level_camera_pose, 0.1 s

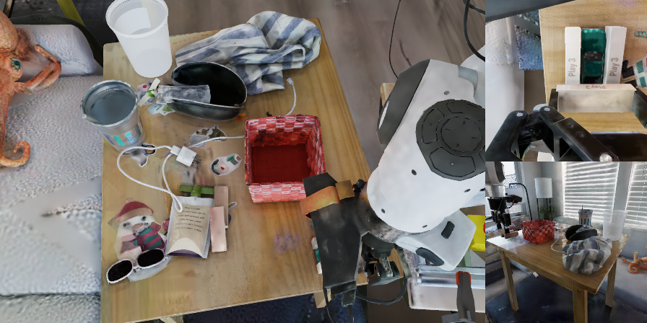R 181 622 156, 1 100 -2, -12 2 99, 74. Camera 660, -1 89 45, 100 1 0
R545656289501600498488502599074

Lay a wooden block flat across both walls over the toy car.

R545656289500600499488501599034
